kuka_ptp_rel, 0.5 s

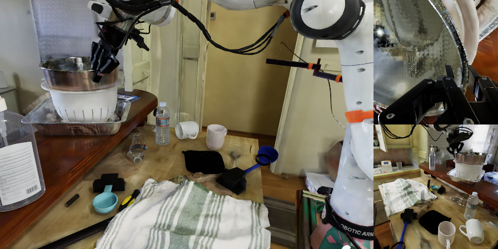R joints 0 19 0 -82 15 127 -76, 770 43 365, 42 20 -89, -86 39 -32, 20. Camera 218 630 539, 34 -85 -39, -92 -39 5

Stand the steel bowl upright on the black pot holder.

PTP_REL {A1 -0.12, A2 0.11, A3 0.04, A4 0.17, A5 0.25, A6 -0.26, A7 -0.05}
GRIP(0.3)
